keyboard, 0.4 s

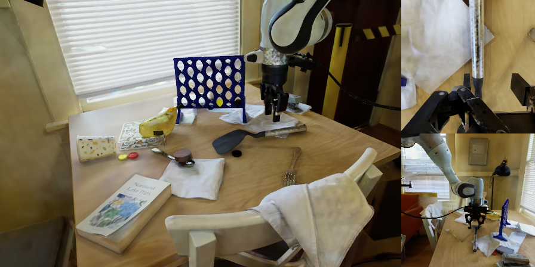R 205 363 759, 1 100 -1, 22 -1 -97, 55. Camera 451, -3 48 88, 100 7 0

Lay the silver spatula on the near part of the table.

> a1 f11
